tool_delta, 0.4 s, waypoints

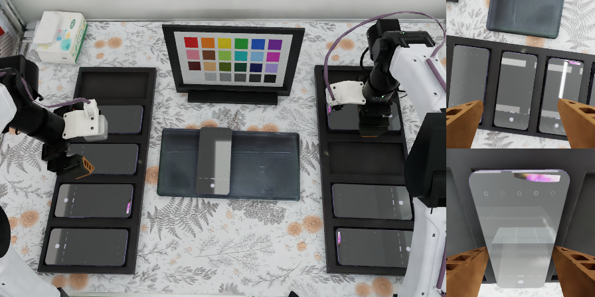R 307 822 466, 1 100 2, 3 -2 100, 75. L -294 758 358, 41 91 4, 12 -1 -99, 88. Camera 863, -2 91 42, 100 2 0

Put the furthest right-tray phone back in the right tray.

R499501498499501501487 L500501500500500500500
